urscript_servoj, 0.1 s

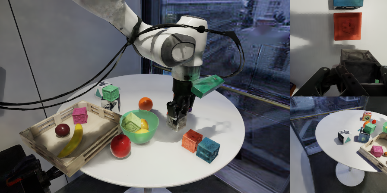R joints -24 35 9 -95 -7 128 -101, 648 -189 102, -3 -1 -100, -100 1 3, 45. Camera 185 -485 494, 61 63 -48, 72 -69 0
servoj([-0.4179, 0.6083, 0.1582, -1.6597, -0.1268, 2.2303, -1.7666])
rq_move(123)

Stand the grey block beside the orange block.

servoj([-0.4297, 0.6969, 0.1637, -1.6307, -0.1295, 2.3083, -1.8012])
rq_move(239)
